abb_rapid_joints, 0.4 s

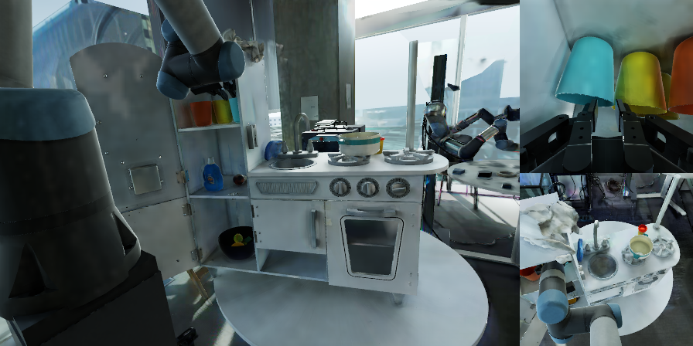R joints -172 -76 124 -195 -82 -193, 598 249 705, 81 25 -53, -36 93 -12, 22. Camera -83 -371 646, 77 59 -24, 58 -81 -10
MoveAbsJ [-172.4,-76.1,123.8,-195.4,-82.0,-193.1], vmax, fine, tool0;
g_MoveTo 21.6;

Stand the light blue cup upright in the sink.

MoveAbsJ [-171.0,-74.1,122.7,-196.4,-83.2,-192.4], vmax, fine, tool0;
g_MoveTo 0.0;
